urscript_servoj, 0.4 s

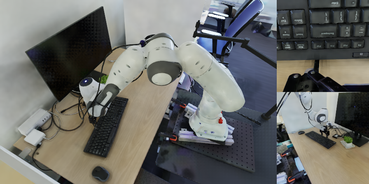R joints 25 48 -10 -100 14 148 -2, 628 176 9, 0 1 -100, -15 99 1, 84. Camera 157 602 930, 26 -61 -75, -92 -39 0
servoj([0.4446, 0.8408, -0.1757, -1.7454, 0.2397, 2.5749, -0.0422])
rq_move(1)

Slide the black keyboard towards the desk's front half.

servoj([0.4595, 0.7244, -0.1689, -1.9946, 0.2405, 2.7037, -0.0584])
rq_move(0)
